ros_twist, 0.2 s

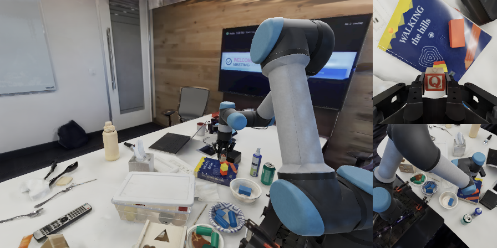R 519 -267 159, -1 0 -100, -60 -80 1, 28. Camera 91 546 662, 62 -71 -34, -75 -66 3

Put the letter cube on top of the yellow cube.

twist: {linear: {x: -0.004, y: -0.002, z: -0.007}, angular: {x: 0.01, y: 0.01, z: 0.03}}
gripper: {position: 0.000}
